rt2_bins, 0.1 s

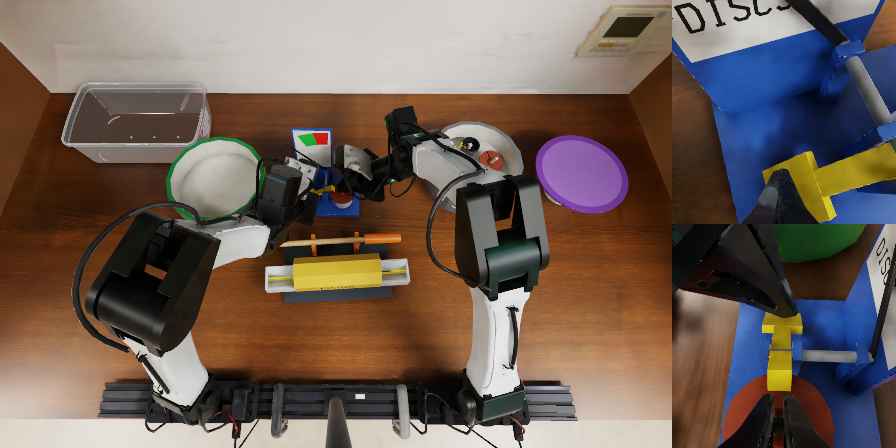R 433 -9 74, 0 77 -63, 100 1 1, 7. L 433 78 41, 68 -23 -70, -32 -95 -1, 0. Camera 43 1 785, 39 1 -92, 1 -100 0

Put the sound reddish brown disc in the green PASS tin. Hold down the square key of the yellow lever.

0 128 128 128 128 128 128 255 129 129 129 129 127 131 255
